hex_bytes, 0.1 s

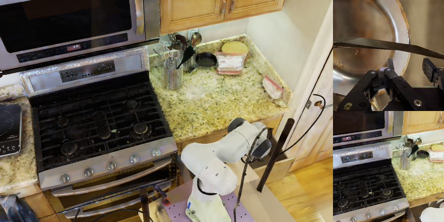R 477 1883 1127, -9 99 13, 23 15 -96, 52. Camera 1556, 0 76 65, 100 0 0

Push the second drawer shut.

85681D77A7AB84A877657
